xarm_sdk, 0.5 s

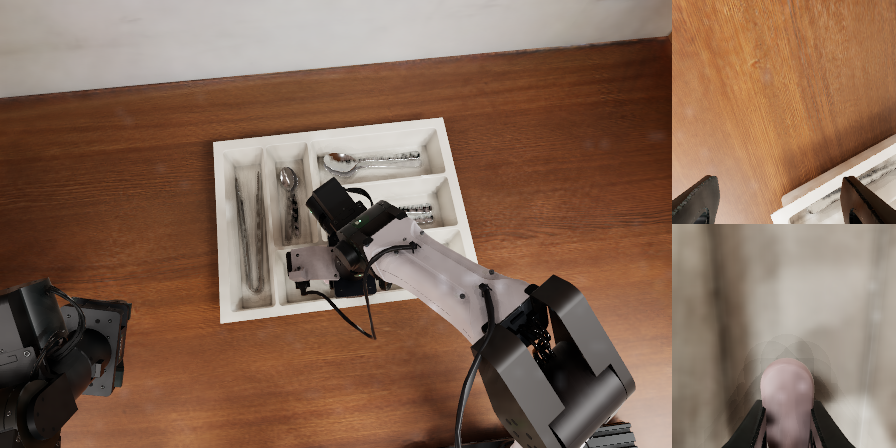R 315 -25 22, 0 17 -99, 100 1 0, 20. L 252 291 163, 42 7 -91, 89 -26 39, 58. Camera 162 9 756, 32 -5 -95, -11 -99 1
right.set_servo_cartesian([315.1, -24.8, 22.0, -179.8, -9.6, 90.4])
right.set_gripper_position(183)
left.set_servo_cartesian([251.9, 291.1, 162.7, 156.8, -9.9, 77.9])
left.set_gripper_position(528)

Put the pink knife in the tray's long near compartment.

right.set_servo_cartesian([314.8, -25.2, 18.8, -179.5, -9.4, 90.1])
right.set_gripper_position(0)
left.set_servo_cartesian([252.0, 291.0, 162.8, 156.8, -9.8, 78.0])
left.set_gripper_position(538)
